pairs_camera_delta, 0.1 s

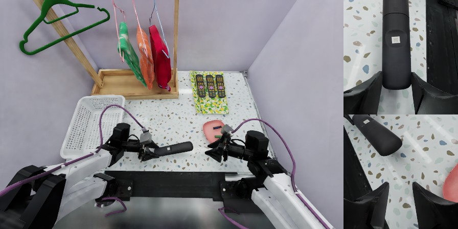R 178 165 603, -84 -14 52, 50 -56 66, 36. L -74 184 628, 95 14 28, 10 71 -70, 47. Camera 703, 0 -47 -88

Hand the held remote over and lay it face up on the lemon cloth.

R: position x=+10 y=-35 z=-13 rotation rx=-5.5 ry=+1.4 rz=+14.5 grip=+41 | L: position x=+8 y=-28 z=-22 rotation rx=-11.2 ry=+3.9 rz=-8.9 grip=-46
